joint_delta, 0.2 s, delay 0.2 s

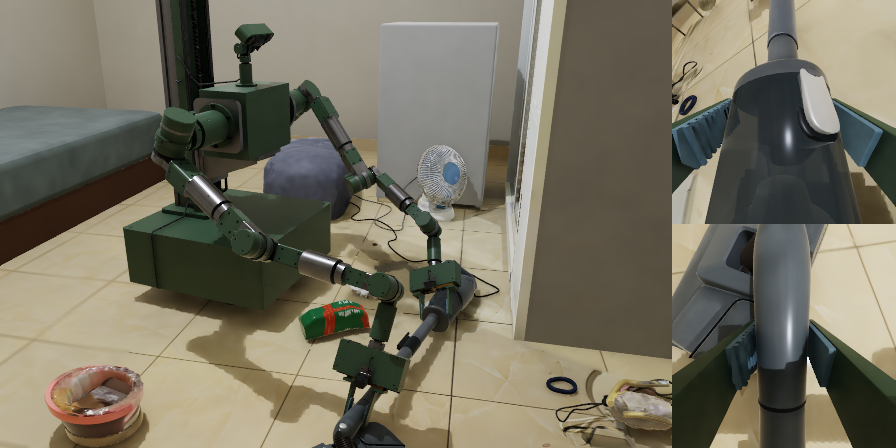R joints 155 -72 -113 -23 -3 88 86, 700 -623 89, -9 -52 -85, -100 6 6, 38. L joints -132 -104 134 -33 -65 38 95, 734 -66 68, 25 -73 -64, -91 5 -42, 80. Torso joints 78. Base. Camera 1078 -1611 918, -37 86 -34, 92 40 0

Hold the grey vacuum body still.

R500500500500500500500480 L497492500510501496502479 B500500500
